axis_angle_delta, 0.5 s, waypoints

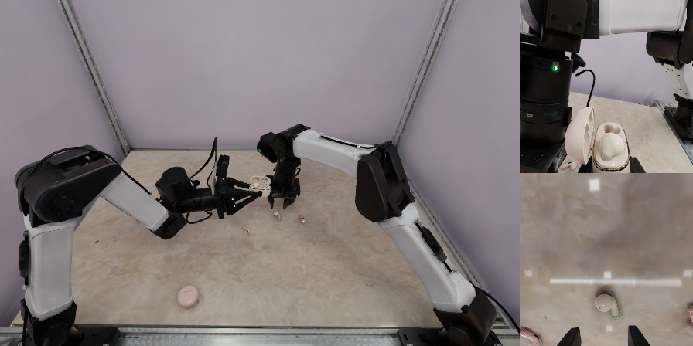R 379 -61 50, 0 12 -99, -5 -99 -12, 33. L 291 14 189, 10 -99 10, -98 -8 19, 23. Camera -179 -11 642, 77 1 -64, 1 -100 -1

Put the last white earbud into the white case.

right position: 0.5 0.3 -3.0; rotation: 0.47 -0.52 -0.71 1.6; gripper: 3.3
left position: 0.0 0.0 0.0; gripper: 1.7
